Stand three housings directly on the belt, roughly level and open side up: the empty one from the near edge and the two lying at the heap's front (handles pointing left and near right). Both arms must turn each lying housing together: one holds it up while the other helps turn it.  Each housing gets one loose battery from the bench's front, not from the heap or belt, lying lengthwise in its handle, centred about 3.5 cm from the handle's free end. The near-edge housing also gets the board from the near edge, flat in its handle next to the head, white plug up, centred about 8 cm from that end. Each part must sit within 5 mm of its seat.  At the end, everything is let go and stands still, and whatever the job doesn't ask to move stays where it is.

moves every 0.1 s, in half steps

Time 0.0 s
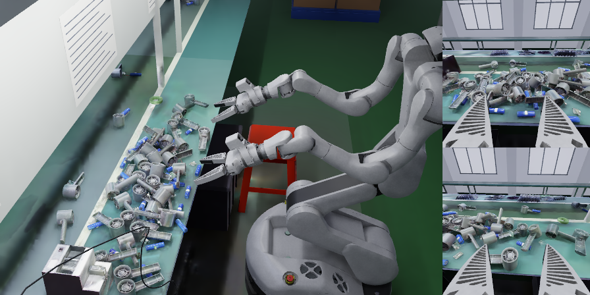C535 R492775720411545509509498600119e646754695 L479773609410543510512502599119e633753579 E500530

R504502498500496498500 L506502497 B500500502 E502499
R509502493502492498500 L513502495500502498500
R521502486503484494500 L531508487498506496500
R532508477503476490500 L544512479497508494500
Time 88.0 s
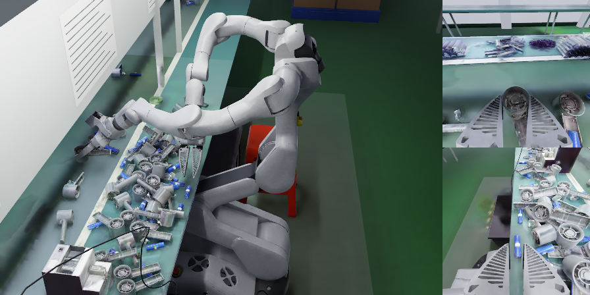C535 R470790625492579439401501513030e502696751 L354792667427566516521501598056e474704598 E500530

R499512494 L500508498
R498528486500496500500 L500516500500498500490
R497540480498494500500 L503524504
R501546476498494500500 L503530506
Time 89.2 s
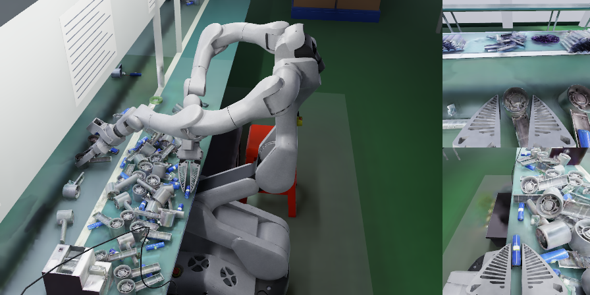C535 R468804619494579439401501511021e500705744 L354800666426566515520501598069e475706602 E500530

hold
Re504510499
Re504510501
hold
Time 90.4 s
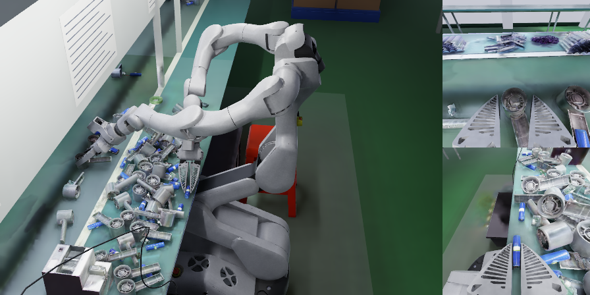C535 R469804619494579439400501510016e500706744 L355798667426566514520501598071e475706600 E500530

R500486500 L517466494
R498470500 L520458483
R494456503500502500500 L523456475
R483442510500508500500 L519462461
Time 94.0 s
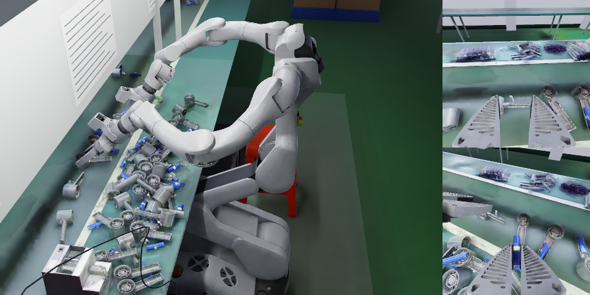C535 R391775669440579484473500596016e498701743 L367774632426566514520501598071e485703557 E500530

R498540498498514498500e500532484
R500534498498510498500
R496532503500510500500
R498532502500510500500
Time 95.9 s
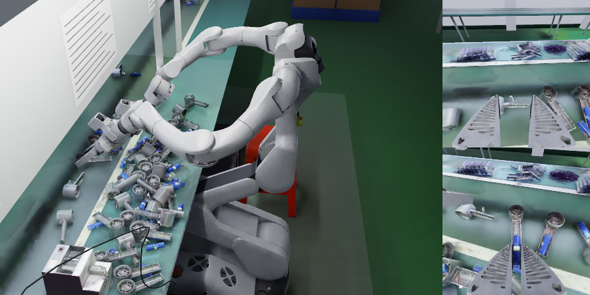C535 R389788670439579493488500599016e497707737 L367774632426566514520501598071e485703557 E500530

R488506498
R473512494
R460518491
R458520491
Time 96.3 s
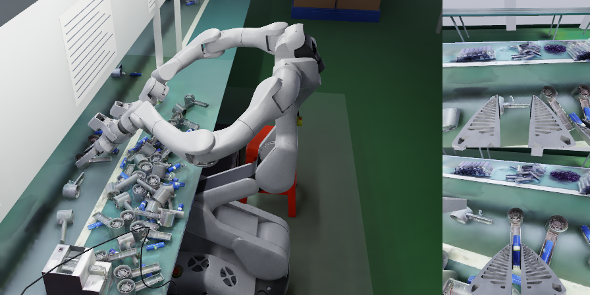C535 R383790669438578493489501599016e495708732 L367774632426566514520501598071e485703557 E500530

R464520491
R471518492
R485512492
R491512495
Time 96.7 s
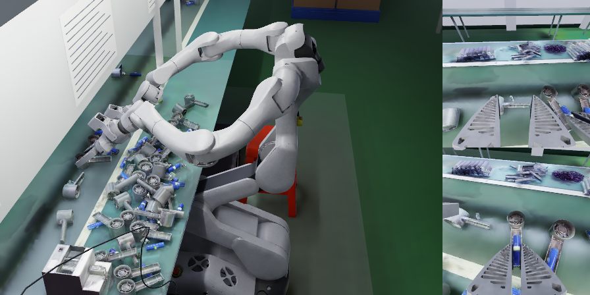C535 R377793668438578493489501599016e493709726 L367774632426566514520501598071e485703557 E500530

R492516497
R492516497
R493514495
R497508496
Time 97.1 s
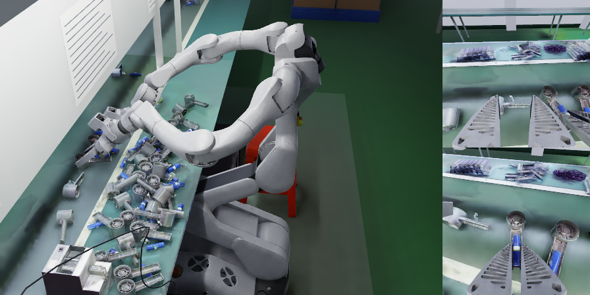C535 R375795668438578493489501599016e493710723 L367774632426566514520501598071e485703557 E500530

R500510498
R500512500
R502514498
R502510498
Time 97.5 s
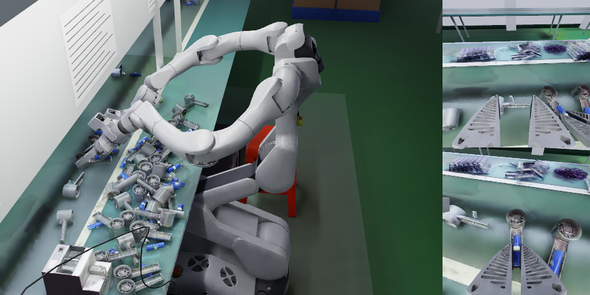C535 R376797668439579493489500599016e493711722 L367774632426566514520501598071e485703557 E500530

R500506498
hold
hold
hold
hold
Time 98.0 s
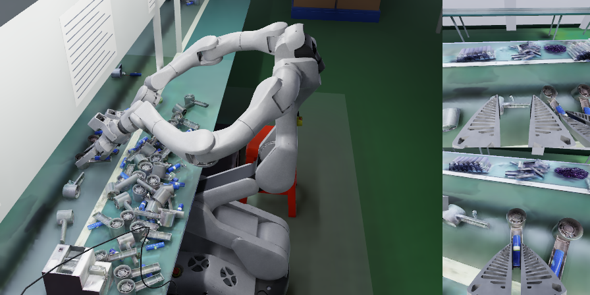C535 R375798668439579493489500599016e493711722 L367774632426566514520501598071e485703557 E500530

R500500500500500500514
R500500500500500500510
R500500500500500500506
hold
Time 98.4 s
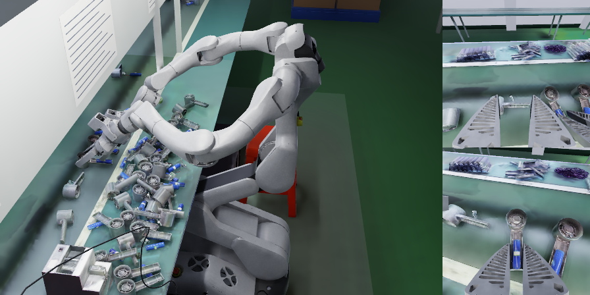C535 R375798668439579493489500599025e493711722 L367774632426566514520501598071e485703557 E500530

hold
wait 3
R502496500
R504492499
R508478503
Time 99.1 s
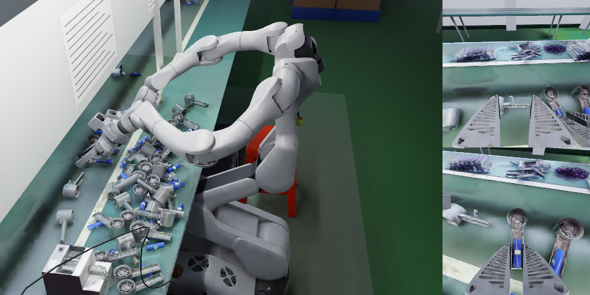C535 R376797667439579493488500599025e493710723 L367774632426566514520501598071e485703557 E500530

R511464505
R521448507
R532438512
R547430518
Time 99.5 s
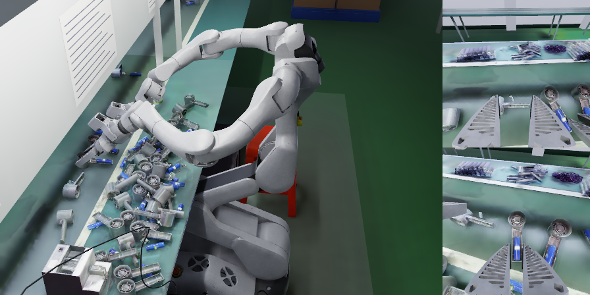C535 R382788668439579493488500599025e494707731 L367774632426566514520501598071e485703557 E500530

R556426523
R554434523
R545440522
R532458516
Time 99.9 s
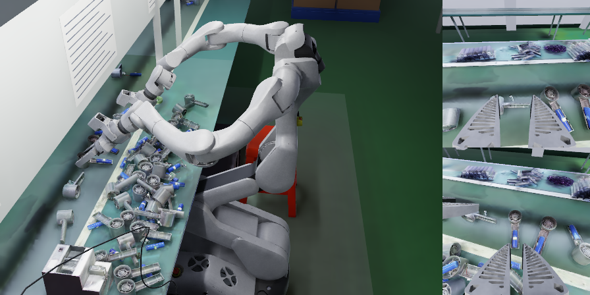C535 R392777672439579493488500599025e497702741 L367774632426566514520501598071e485703557 E500530

R517470510
R507484505e499476510
R500488502e497478504
R498488500
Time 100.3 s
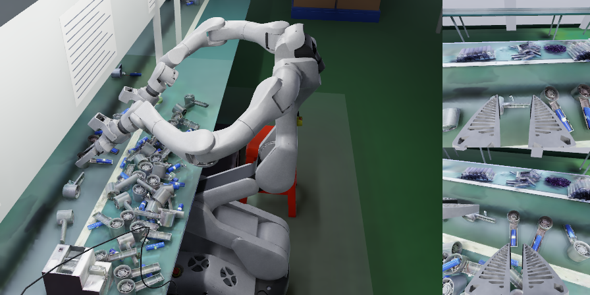C535 R394775673439579493488500599025e498699744 L367774632426566514520501598071e485703557 E500530

R500492498
R502496498
R502496500
hold
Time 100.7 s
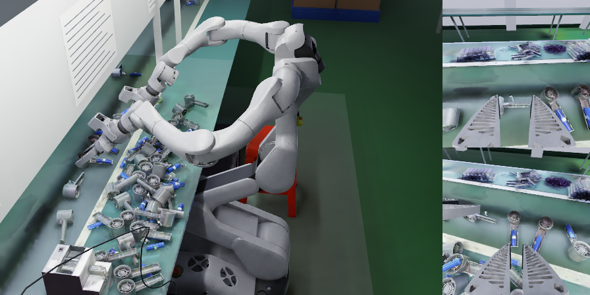C535 R394774673439579493488500599025e498699744 L367774632426566514520501598071e485703557 E500530

hold
hold
hold
hold
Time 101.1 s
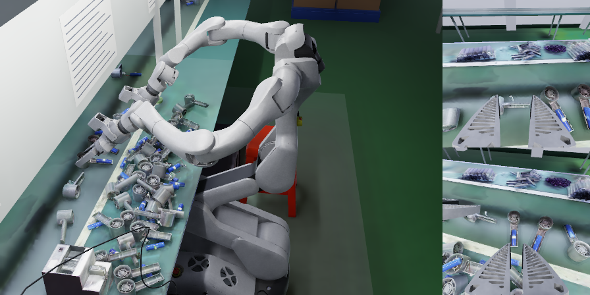C535 R394774673439579493488500599025e498699744 L367774632426566514520501598071e485703557 E500530

hold
hold
hold
hold
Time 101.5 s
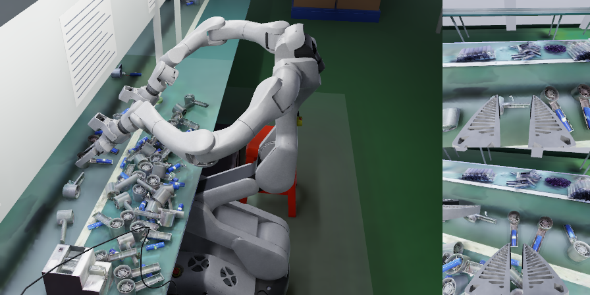C535 R394774673439579493488500599025e498699744 L367774632426566514520501598071e485703557 E500530

hold
hold
hold
hold
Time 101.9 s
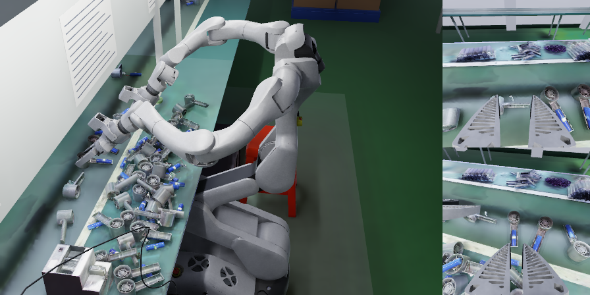C535 R394774673439579493488500599025e498699744 L367774632426566514520501598071e485703557 E500530

done
